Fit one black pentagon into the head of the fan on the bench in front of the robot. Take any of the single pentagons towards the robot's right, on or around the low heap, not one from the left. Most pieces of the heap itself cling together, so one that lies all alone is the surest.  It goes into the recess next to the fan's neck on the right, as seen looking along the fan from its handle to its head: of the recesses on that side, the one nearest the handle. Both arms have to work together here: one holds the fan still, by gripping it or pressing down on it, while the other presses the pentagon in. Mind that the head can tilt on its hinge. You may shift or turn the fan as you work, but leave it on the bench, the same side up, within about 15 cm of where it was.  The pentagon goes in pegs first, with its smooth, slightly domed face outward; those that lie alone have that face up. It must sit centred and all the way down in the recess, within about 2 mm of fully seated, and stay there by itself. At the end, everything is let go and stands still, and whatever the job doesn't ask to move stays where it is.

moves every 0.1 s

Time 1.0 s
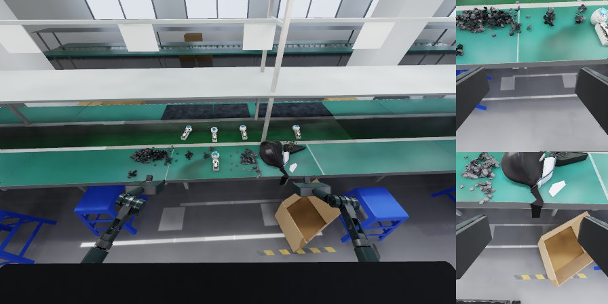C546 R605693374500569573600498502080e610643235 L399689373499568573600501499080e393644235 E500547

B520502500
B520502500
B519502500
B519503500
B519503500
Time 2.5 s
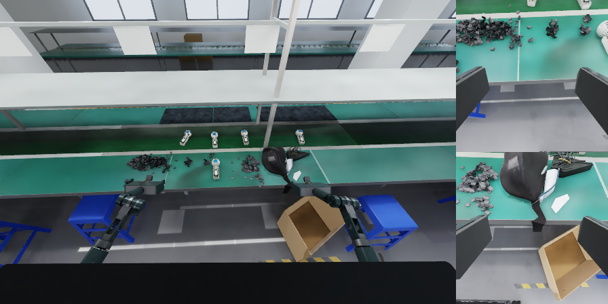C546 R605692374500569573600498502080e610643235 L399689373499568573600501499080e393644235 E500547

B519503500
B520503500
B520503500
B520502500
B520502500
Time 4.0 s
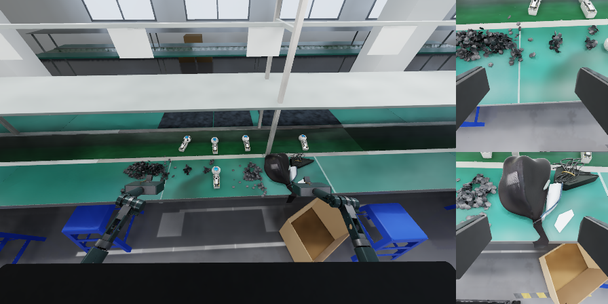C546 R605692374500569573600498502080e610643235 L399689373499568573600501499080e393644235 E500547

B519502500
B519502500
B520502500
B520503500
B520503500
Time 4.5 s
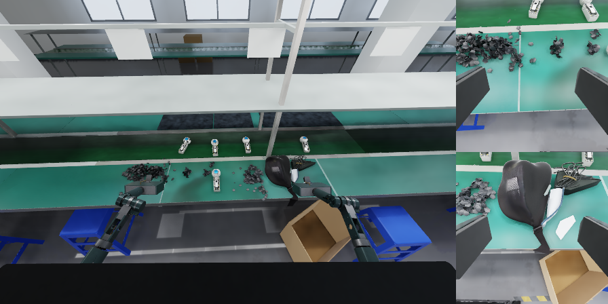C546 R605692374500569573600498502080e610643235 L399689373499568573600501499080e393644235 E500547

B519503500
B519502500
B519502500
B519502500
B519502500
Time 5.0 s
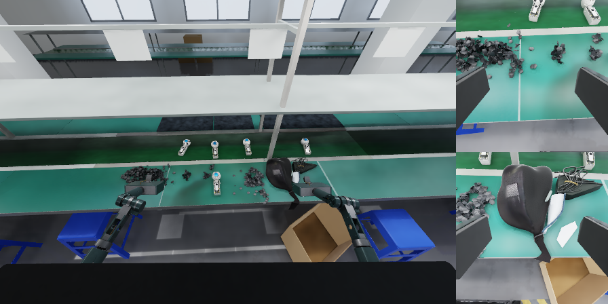C546 R605692374500569573600498502080e610643235 L399689373499568573600501499080e393644235 E500547

B520503500
B520503500
B520503500
B519503500
B519502500
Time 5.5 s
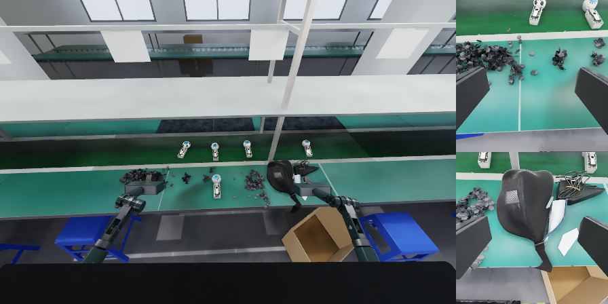C546 R605692374500569573600498502080e610643235 L399689373499568573600501499080e393644235 E500547

B519502500
B519502500
B519502500
B520503500
B520503500
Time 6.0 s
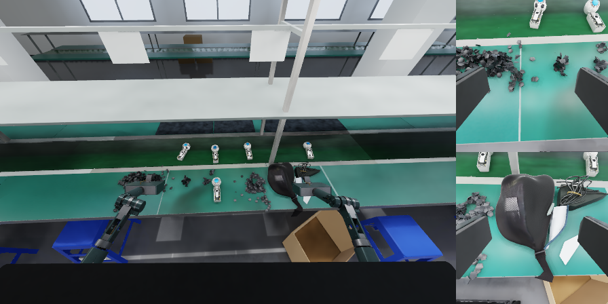C546 R605692374500569573600498502080e610643235 L399689373499568573600501499080e393644235 E500547

B520503500
B519503500
B519502500
B519502500
B519502500
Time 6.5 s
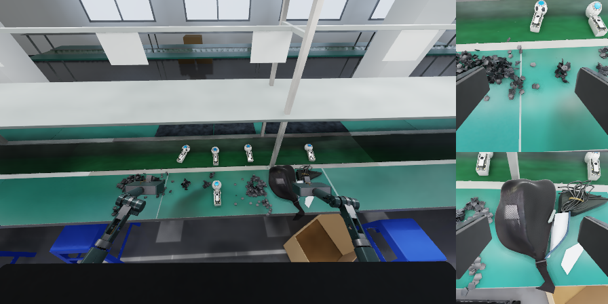C546 R605692374500569573600498502080e610643235 L399689373499568573600501499080e393644235 E500547

B520502500
B520503500
B520503500
B519503500
B519503500
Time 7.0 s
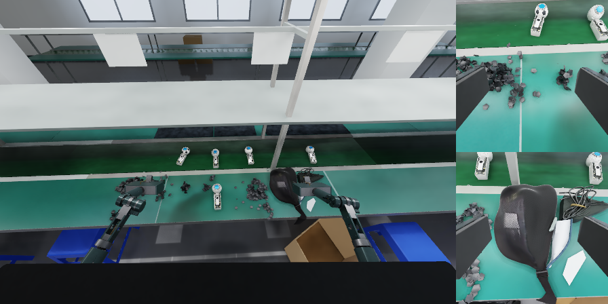C546 R605692374500569573600498502080e610643235 L399689373499568573600501499080e393644235 E500547

B519502500
B519502500
B519502500
B520502500
B520503500
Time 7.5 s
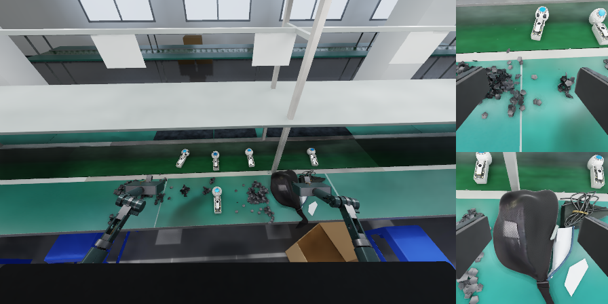C546 R605692374500569573600498502080e610643235 L399689373499568573600501499080e393644235 E500547

B520503500
B519503500
B519502500
B519502500
B519502500
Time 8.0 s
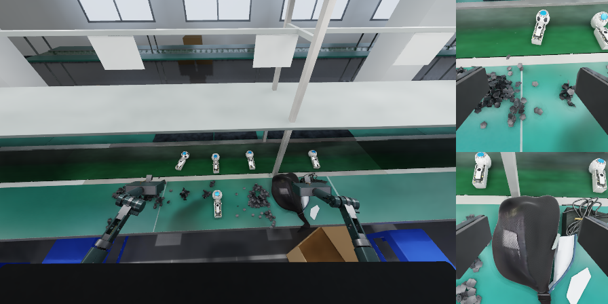C546 R605692374500569573600498502080e610643235 L399689373499568573600501499080e393644235 E500547

B520503500
B520503500
B520503500
B519502500
B519502500
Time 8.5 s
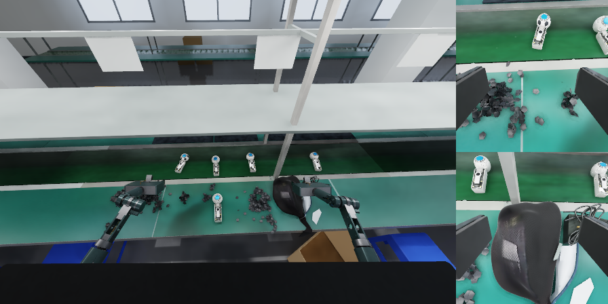C546 R605692374500569573600498502080e610643235 L399689373499568573600501499080e393644235 E500547

B519502500
B519503500
B519503500
B519503500
B519502500
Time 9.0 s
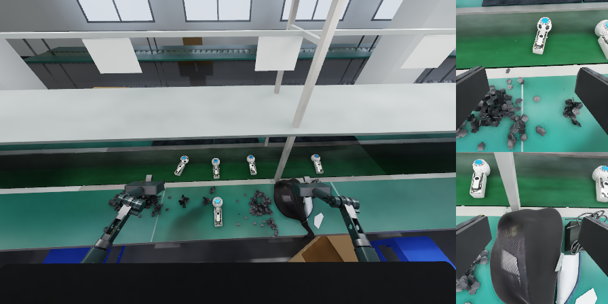C546 R605692374500569573600498502080e610643235 L399689373499568573600501499080e393644235 E500547

B520502500
B520502500
B520503500
B520503500
B519503500
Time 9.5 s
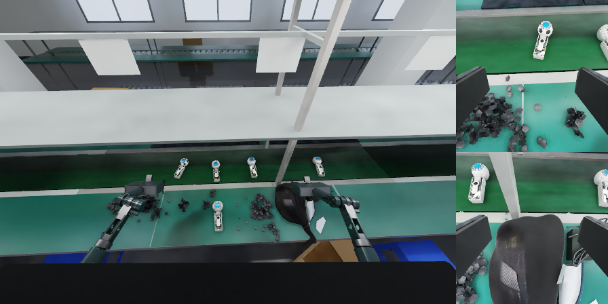C546 R605692374500569573600498502080e610643235 L399689373499568573600501499080e393644235 E500547

B519502500
B519502500
B519502500
B514502500
B509502500
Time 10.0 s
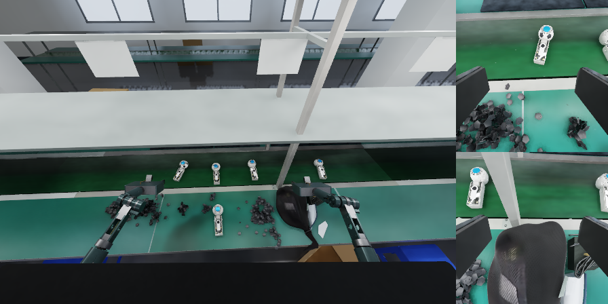C546 R605692374500569573600498502080e610643235 L399689373499568573600501499080e393644235 E500547

B505501500
hold
hold
hold
hold
R491502494498499499484 L508501497498498499460
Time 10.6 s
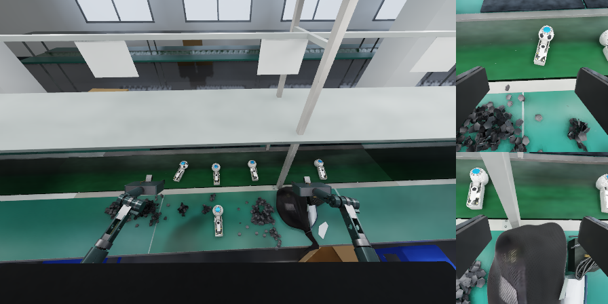C546 R605692374500569572600497502075e609643235 L399689373499569572600501500070e395644235 E500547

R482504488495497499484 L516502493497496498460
R469507481492495499494 L528502489495494496460
R460508476490494498500 L536503485493492495460
R456508474489494498500 L540504485493491494472
R456508474489494498500 L540504485493491494492e518500504
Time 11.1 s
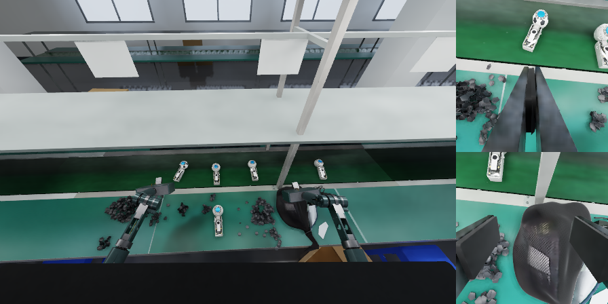C546 R586697361497581558599495513064e602644234 L416690366495577564599494515000e412644235 E500547

R456507475490494498500 L540503485493492494500e507500506
R456508475490493498500 L539503485493493495500
R455508475490493498500 L538503485493492495500
R455507474489494498500 L540502485493491494500e514498508
R455507474489493498500 L539503485493491494500e505499511
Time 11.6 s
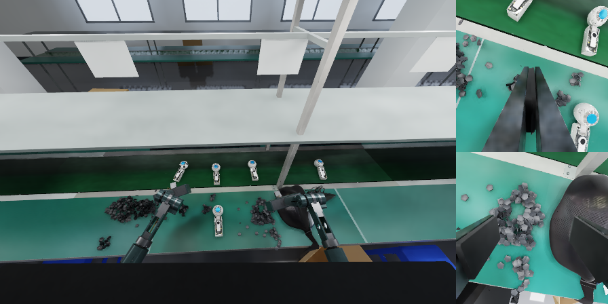C546 R563701347495592540596494526064e591643236 L436693357493586551594488532000e421643238 E500547

R455507475490493498500 L539502486494493495500
R456508475490494498500 L538503485493492495500
R456508474489494498500 L538503485492491495500e513497512
R456507474489494498500e486496515 L538503485492492495500e506498515
R456506475489493498500e489496518 L538502487494493495500
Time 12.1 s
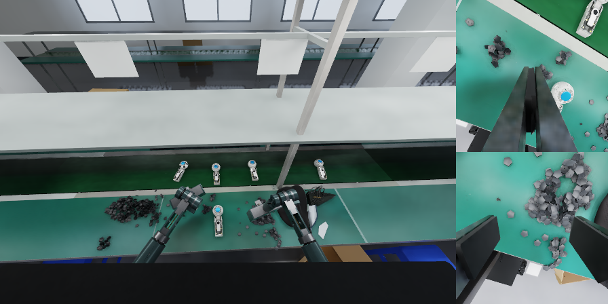C546 R540706332496598519592496539064e580641241 L456695348494593537586486549000e428641244 E500547

R457507475490493497500 L537503485493491495500
R457508476490494498500 L539503484493491495500e500498519
R461506478491494499500e487494519 L533502488495493496500e496499519
R467504481492495498500e493494522 L526502490495495497500
R478503488495496498500 L519501493496496498500
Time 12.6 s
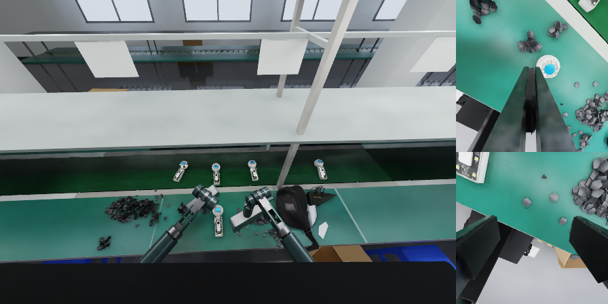C546 R520710319499600502587500549064e573638250 L473696341497597525577486562000e431639250 E500547

R485503493496498499500 L513500495498497498500e493500513
R492501496 L506500498e491501510
R498500499e506501506
Re508502505
R501500502
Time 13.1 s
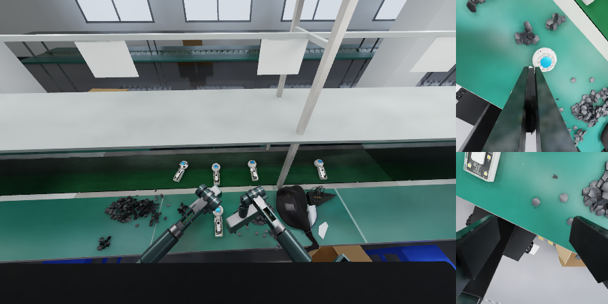C546 R517710318500600499586501550064e572638253 L476696340499597524576485564000e430640253 E500547

hold
R500507500e501508499 L501507500e501506502
R500514500e502515499 L501514500e501513502
R500517500e501518499 L500517501e501517501
R500518500e501518499 L500517500e501517501
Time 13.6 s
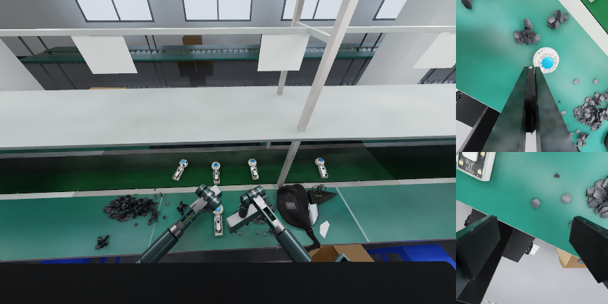C546 R517710318500600499586500550064e572637253 L476696340499597524576485564000e430639253 E500547

R500518500e502518499 L500518500e501517501
R500517500e502518499 L500518500e501517501
R500517500e501518499 L500518500e500517501
R500518500e501518499 L500518500e500517501
R500518500e502518499 L500517500e501517501
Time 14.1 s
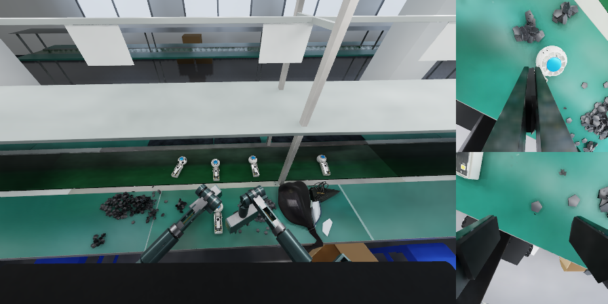C546 R517710318500600499586500550064e572637253 L476696340499597524576485564000e430639253 E500547

R500518500e502518500 L500517500e501517501
R500512500e501512499 L500512500e500511501
R500505500e501506499 L500506500e501505501
R500502500e501504499 L500503500e501503501
R500503501e501505500 L500503499e501504501
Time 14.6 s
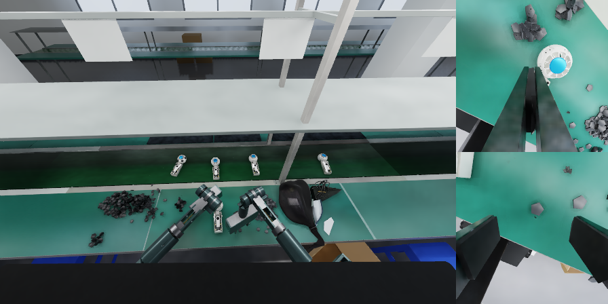C546 R517710318500600499586500550064e572637253 L476696340499597524576485564000e430639253 E500547

R500503500e501506499 L500502500e501505501
R500503500e501504499 L501503500e501503501
R500503500e501503499 L500503500e501502501
R500503500e501504500 L500503500e501503501
R500503500e501505500 L500503500e501504501
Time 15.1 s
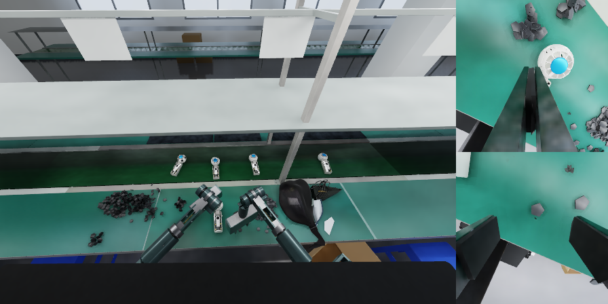C546 R517710318500600499586500550064e572637253 L476696340499597524576485564000e430639253 E500547

R500502500e501506499 L500503500e501505501
R500503500e501505499 L500503500e500504501
R500503500e501504499 L500503500e500503501
R500503500e501505500 L500503500e501504501
R500502500e501506500 L500503499e501505501
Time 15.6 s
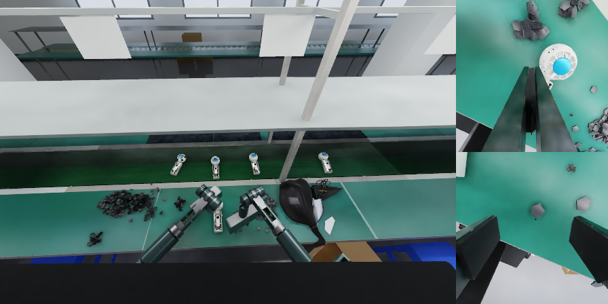C546 R517710318500600499586500550064e572637253 L476696340499597524576486564000e430639253 E500547

R500503501e501505500 L500503500e501504501
R500502501e501503500 Le501502501
Re501503499 Le501502501
Re501503499 Le501502501
Re501503499 Le501502501
Re501503499 Le501502501
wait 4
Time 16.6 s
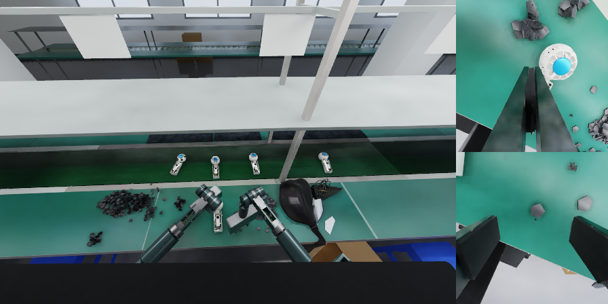C546 R517710318500600499586500550064e572637253 L476696340499597524576485564000e430639253 E500547

R500502501500504500468
R500504501500508500468
R500507502500512501489
R500510503500516501500e506501506
R500511503500518500500e507501509
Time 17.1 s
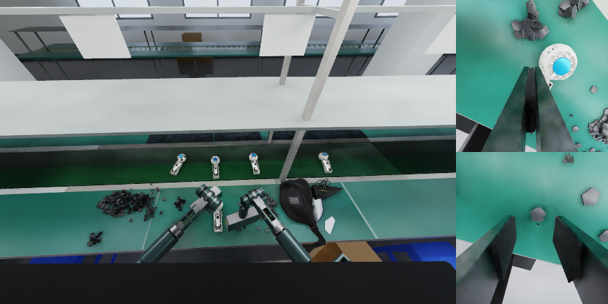C546 R517714319499600499595501530033e571637253 L476696340499597524576485564000e430639253 E500547

R501510504500517499500
R500509504500517500500
R500510503500517500500
R500509502500515500500e505500507
R499507502500513500500e509501510
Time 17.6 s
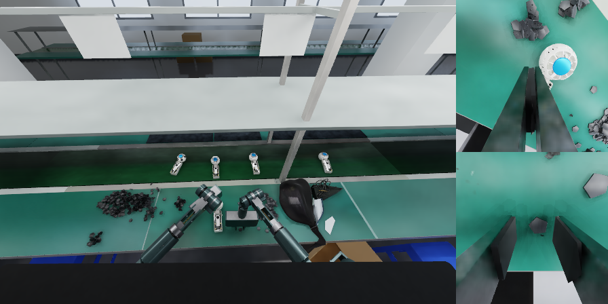C546 R517719321499600499600501499033e571636255 L476696340499597524576485564000e430639253 E500547

R501505503500508500500
R500503501500505500500
R500502500500503500500
Re505501504
Re506501505
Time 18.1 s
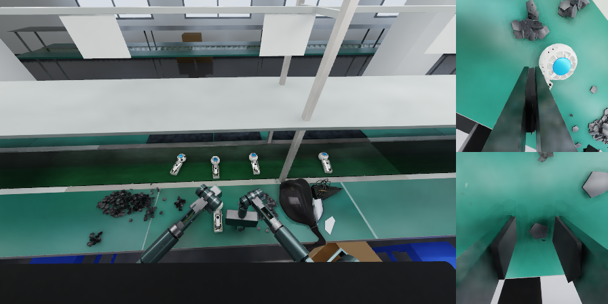C546 R517720322499600500600501492033e572636257 L476696340499597524576485564000e430639253 E500547

R502501502
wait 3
R501502500
R501504499
R501503499
R501503500e509500509
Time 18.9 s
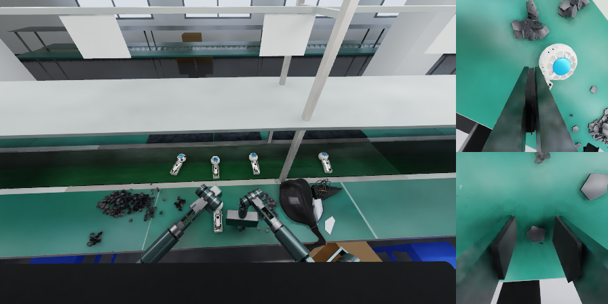C546 R517721321499600499600501492033e573636258 L476696340499597524576485564000e430639253 E500547

R501504500e511500511
R502503501
R500503501
R500504500
R501503500e506499508
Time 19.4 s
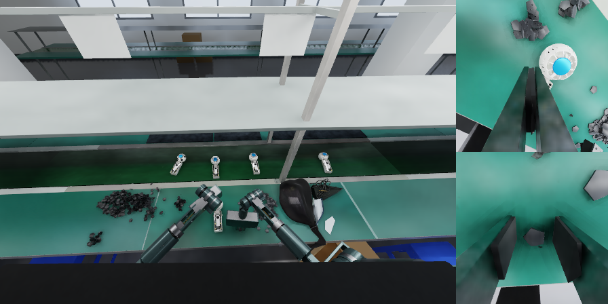C546 R518722322499600500600501492033e576637260 L476696340499597524576485564000e430639253 E500547

R500503500e507499510
R500500500
R500500500
hold
hold
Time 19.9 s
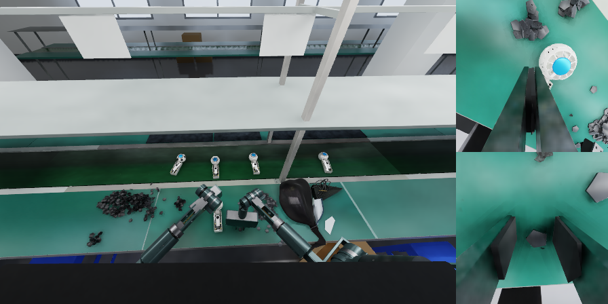C546 R517722322499600500600501491033e577636262 L476696340499597524576485564000e430639253 E500547

hold
R500501500500501500495
R500502500500501500495
R500501500500500500491
R500500500500500500491
R500501500500500500491
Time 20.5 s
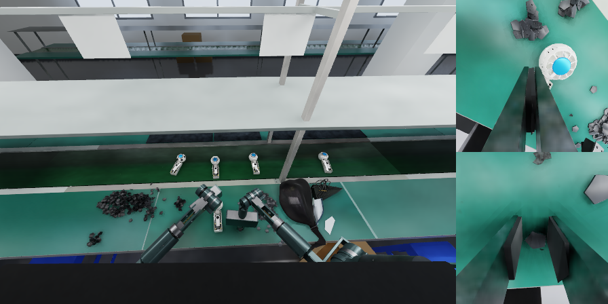C546 R517722322499600500600501491021e577636262 L476696340499597524576485564000e430639253 E500547

R500501500500500500491
R500501500500500500492
R500501500500500500494
R500500500500500500495
R500495499502499501495 L501501501
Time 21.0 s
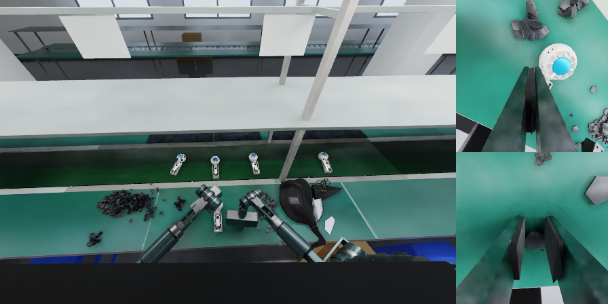C546 R517722322499600501600501492017e578637262 L476696340499597524576485564000e430639254 E500547

R500490500504498502505 L502502501
R500485500508497503500 L503502502e486501516
R499480501510496504500 L503502503e482501521
R498483501510496504500e523507489 L502502505
R495485503511496504500e521505491 L503503505
